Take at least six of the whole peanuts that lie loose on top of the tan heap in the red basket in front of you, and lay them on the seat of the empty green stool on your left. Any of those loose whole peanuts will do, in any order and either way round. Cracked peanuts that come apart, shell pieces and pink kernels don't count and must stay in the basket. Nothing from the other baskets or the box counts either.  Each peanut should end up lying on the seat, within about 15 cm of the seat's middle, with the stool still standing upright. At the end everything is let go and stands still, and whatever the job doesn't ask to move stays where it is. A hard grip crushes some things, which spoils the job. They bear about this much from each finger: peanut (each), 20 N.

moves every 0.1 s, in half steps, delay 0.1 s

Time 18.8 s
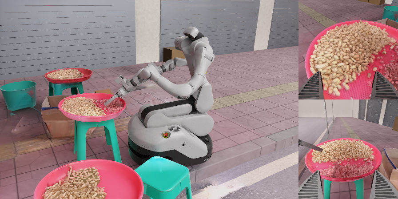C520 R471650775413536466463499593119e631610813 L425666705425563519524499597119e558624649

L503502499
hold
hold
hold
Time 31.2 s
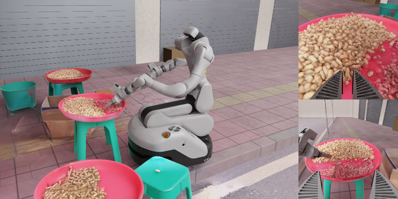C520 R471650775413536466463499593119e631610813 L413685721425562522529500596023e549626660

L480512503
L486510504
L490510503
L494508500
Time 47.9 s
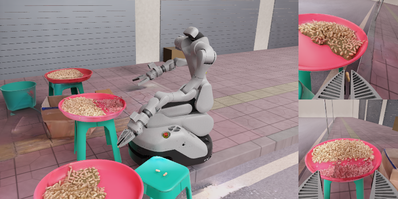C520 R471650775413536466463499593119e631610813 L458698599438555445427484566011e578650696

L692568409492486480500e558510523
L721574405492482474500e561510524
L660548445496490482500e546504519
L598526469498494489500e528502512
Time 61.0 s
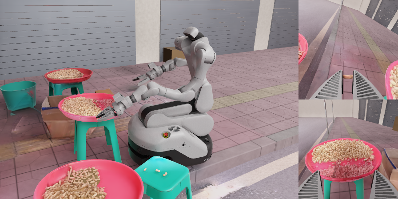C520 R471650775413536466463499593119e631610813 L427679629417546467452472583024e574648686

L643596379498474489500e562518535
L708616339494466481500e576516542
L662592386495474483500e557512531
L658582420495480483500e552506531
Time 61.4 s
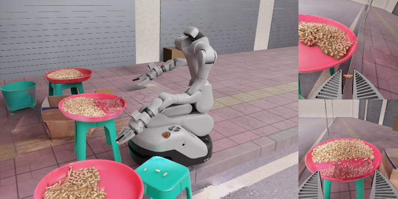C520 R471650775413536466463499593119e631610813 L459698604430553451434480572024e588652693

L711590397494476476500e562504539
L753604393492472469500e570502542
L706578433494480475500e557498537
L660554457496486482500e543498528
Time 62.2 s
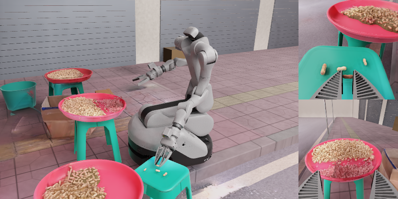C520 R471650775413536466463499593119e631610813 L513718581454561436418499557024e603652702

hold
hold
hold
hold
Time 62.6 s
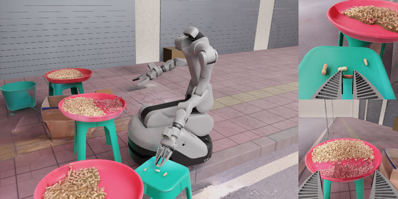C520 R471650775413536466463499593119e631610813 L513718581455561435418500557024e603652702

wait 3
L500512500
L500522500
L501520498
L504510495e530500475
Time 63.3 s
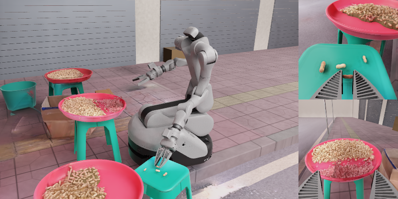C520 R471650775413536466463499593119e631610813 L513721582455562436419500558024e603652701

L502504494499498502513e537500469
L510506495498500499513
L508504496500500500508
L503500497
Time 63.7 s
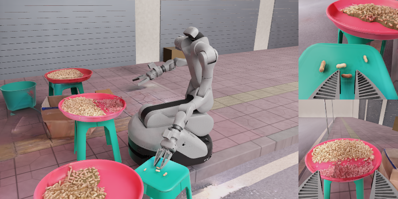C520 R471650775413536466463499593119e631610813 L513721581454561436418500558034e608652698

L501486498e522498480
L501470498e527498478
L506448496
L505434498
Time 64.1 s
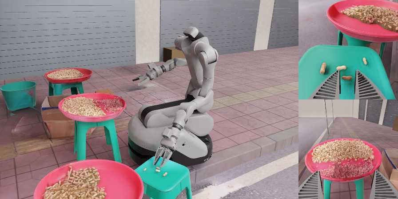C520 R471650775413536466463499593119e631610813 L513716581454561436418500558035e610652695

L498456499
L498484499e508498490
Le507498492
hold
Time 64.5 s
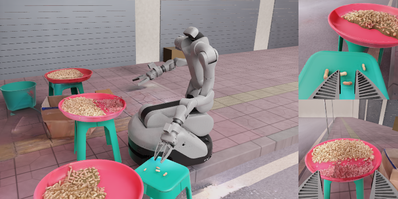C520 R471650775413536466463499593119e631610813 L513711581454561436418499558035e611651694

hold
hold
L481496506499502502500e495500496
L429482526502510507500e481502487
L355462555504520514500e461504473
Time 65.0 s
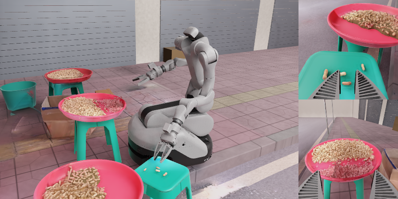C520 R471650775413536466463499593119e631610813 L510710582453561436419499559035e610651693

L293438587505530521500e438504459
L253414622506538525500e422502451
L237390655504544525500e410496442
L238374687503550522500e399486437
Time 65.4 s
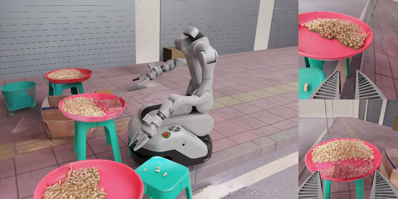C520 R471650775413536466463499593119e631610813 L468698605431555453436485575035e599652686

L348418611500530513500e436490460
L365416624498532512500e434484459
L338404697496546511500e416472451
L330390745492558510500e396460442
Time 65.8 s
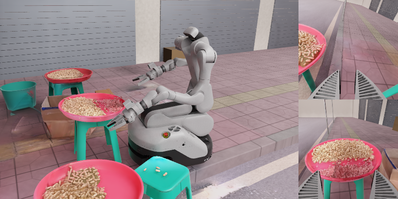C520 R471650775413536466463499593119e631610813 L431679639416548476462479590035e584649677

L376414723486554504500e399450443
L415442701484548498500e409446446
L447470672482542496500e419444452
L471494634479536493500e430444458
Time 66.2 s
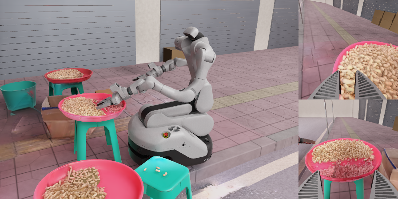C520 R471650775413536466463499593119e631610813 L408666692412546509503487599035e564639667

L488512598480528491500e442450467
L498518565482522491500e454456473
L500518536487516493500e469466478
L499510515491508497500e481478487
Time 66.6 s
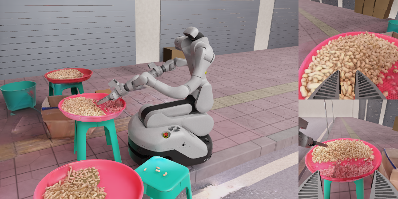C520 R471650775413536466463499593119e631610813 L407669708417553517519497598035e555632662

L499504504e492490493
hold
L499498497
hold
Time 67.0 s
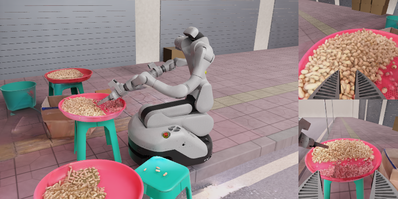C520 R471650775413536466463499593119e631610813 L407670710418554518521500598035e553629660

hold
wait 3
L471508504501500503500
L443516511502500507500
L447506511502500507500
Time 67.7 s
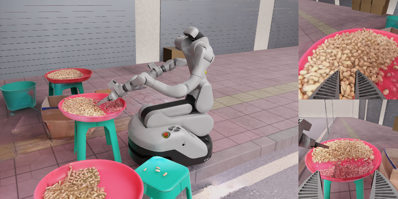C520 R471650775413536466463499593119e631610813 L404672710418554518521500598035e551628661

L451504512504500508500
L447510513503500510500
L451514512502500511500
L460512511502500511500
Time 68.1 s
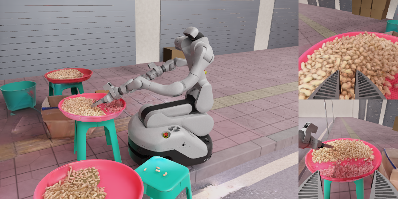C520 R471650775413536466463499593119e631610813 L393676712414548519521499598035e546626665

L471510509502500511500
L478508507502500511500
L487508506500500506495
L495512507499502502495
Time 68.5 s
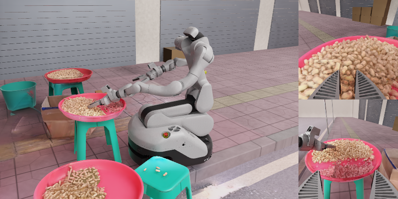C520 R471650775413536466463499593119e631610813 L389678713411543519520499598033e544625667

L497508508
L497504503
L498502506
L499504504
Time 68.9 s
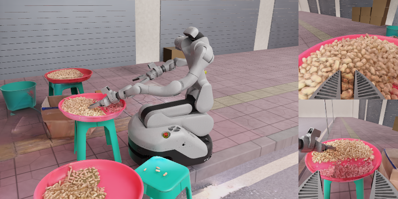C520 R471650775413536466463499593119e631610813 L389680713411542519521499598029e543625668

L501506504
L501506504
L501506504500500500494
L501506504500500500494
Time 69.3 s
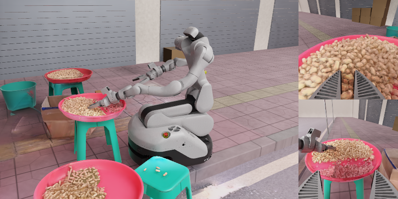C520 R471650775413536466463499593119e631610813 L388680713411542519521499598029e543625668

L505504504
L505504504
L505504504
L504504501
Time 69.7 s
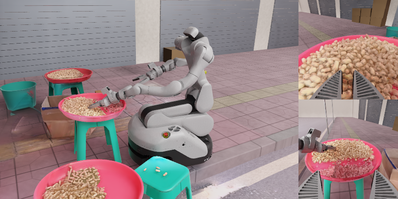C520 R471650775413536466463499593119e631610813 L388680713411541519521499598025e544626668

L504480501
L502456501
L498420499
L498400499
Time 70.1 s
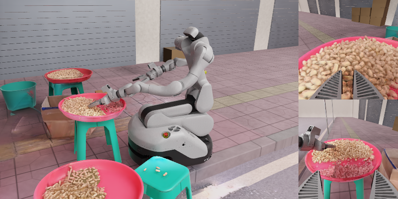C520 R471650775413536466463499593119e631610813 L389675714412542519521499598025e544625667

L496428499
L496470499
L499494497
L499494497
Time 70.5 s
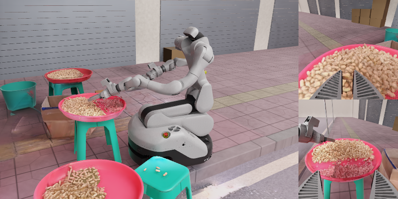C520 R471650775413536466463499593119e631610813 L389665714411542519521500598025e544624665

L498494499
L498494499
L498496499
L498496499
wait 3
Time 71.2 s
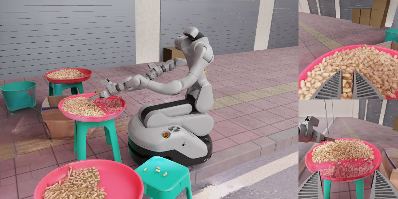C520 R471650775413536466463499593119e631610813 L389664713411542519521500598025e544624665

L499496497502498501500e502504501
L499490485506492502500e511514506
L500484464513484507500e525532513
L507490439519476507500e541548521
L517498404523468508500e556560528
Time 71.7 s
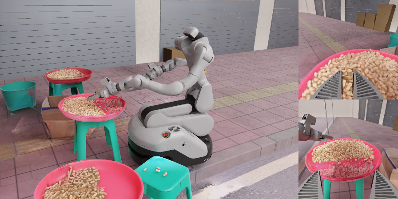C520 R471650775413536466463499593119e631610813 L388660707409538514513494599025e547628667

L534516363525458507500e569566538
L561546322525448502500e584570545
L598580284524440498500e598570552
L645614254519434494500e611566559
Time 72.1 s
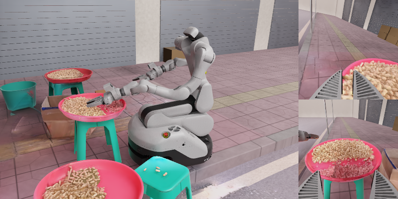C520 R471650775413536466463499593119e631610813 L398665666407534484475475594025e563641674

L702646239515430486500e622558563
L637602354510458489500e576534542
L667608358505456487500e578526545
L752630301502440482500e601524555
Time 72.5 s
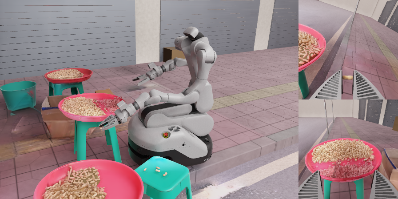C520 R471650775413536466463499593119e631610813 L427684629420542457443472578025e580649683

L698606361502458482500e579516541
L710596394500462481500e574510543
L780598364496450475500e587504552
L714576406497464480500e565502538
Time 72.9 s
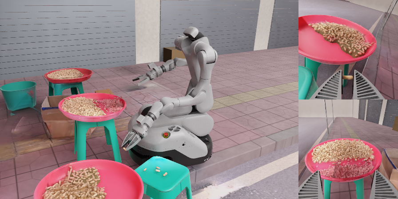C520 R471650775413536466463499593119e631610813 L482707591451551430414483548025e596652692

L691556441497472480500e557498535
L725548428494466476500e561494537
L731544436494466476500e561492537
L637524473496482486500e538494524
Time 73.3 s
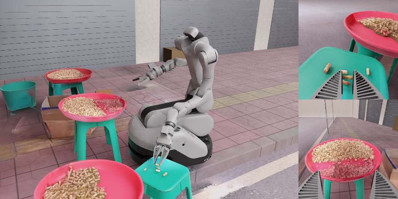C520 R471650775413536466463499593119e631610813 L522717578474554420404497529025e608652698

L558508491498494495500e517496512
L515500499
hold
hold
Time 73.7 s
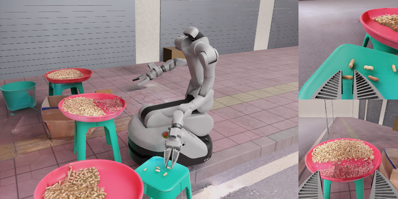C520 R471650775413536466463499593119e631610813 L529718577477555419404499526025e611651701

hold
hold
hold
hold
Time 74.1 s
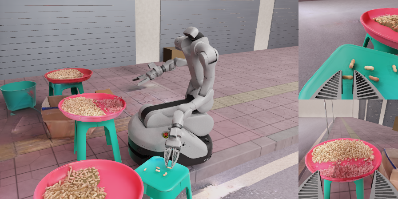C520 R471650775413536466463499593119e631610813 L529718577478554419404499526025e611651701

L500510500
L500520500
L500522500
L499514497e518498466
L499506497500500500509e523498459
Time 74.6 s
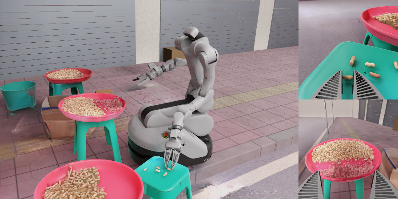C520 R471650775413536466463499593119e631610813 L529721578477554419403499526025e612651700

L506502496499500497509
L505502498501500498506
L499502502
L499488502e516496478
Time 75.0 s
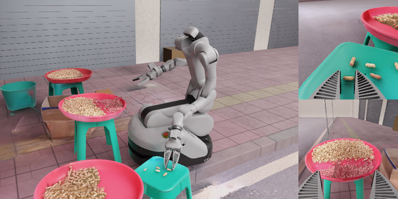C520 R471650775413536466463499593119e631610813 L529721577478554419403500526032e615651695

L499472502e521496476
L501448496
L501436498
L497460501
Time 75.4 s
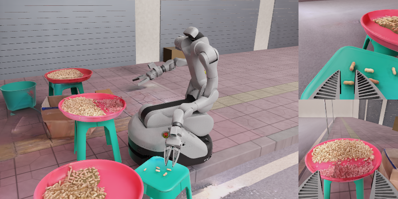C520 R471650775413536466463499593119e631610813 L529712577478554419403499526032e618650693

L502488501
L504502501
hold
hold
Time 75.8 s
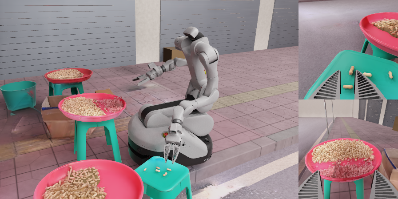C520 R471650775413536466463499593119e631610813 L529710577478554419404499526032e617650693

L478502507502502501500e493502495
L411496528506512508500e472506484
L317482562510526519500e445510470
L237458600513538524500e417510453
L185428638513550528500e392506440
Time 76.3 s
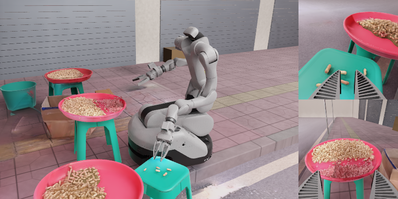C520 R471650775413536466463499593119e631610813 L505709586464556426408490537032e611651690

L301442588507534517500e427500459
L295422610505538517500e419492454
L231392689506558519500e384480437
L304408638504542514500e411484453
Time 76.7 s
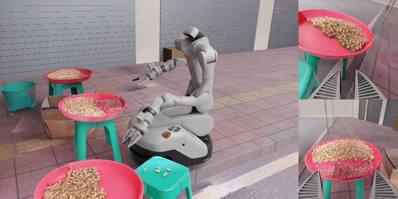C520 R471650775413536466463499593119e631610813 L456696614436554446426475562032e594651681

L331398639498542512500e407472450
L304384717495562509500e382452439
L362408655495546507500e410460455
L396414631490540503500e414450455
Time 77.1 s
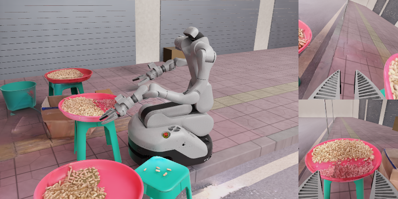C520 R471650775413536466463499593119e631610813 L416674654416548475458470585032e571643669

L397426686484556497500e396428446
L409424697477562494500e384406439
L443448635472550490500e399400443
L469474587472540488500e418402451
